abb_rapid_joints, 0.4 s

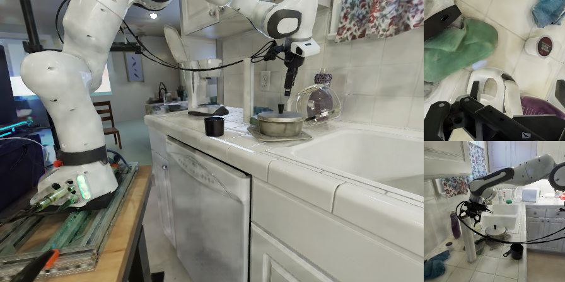R joints 1 32 13 -80 18 124 39, 737 220 143, 13 41 -90, 55 73 41, 83. Camera 285 -617 198, 13 95 -28, 99 -15 -3
MoveAbsJ [0.9,32.5,12.9,-80.3,18.0,123.9,39.4], vmax, fine, tool0;
g_MoveTo 82.8;

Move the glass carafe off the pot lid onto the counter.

MoveAbsJ [1.7,33.2,12.3,-79.2,16.9,123.2,41.4], vmax, fine, tool0;
g_MoveTo 82.5;
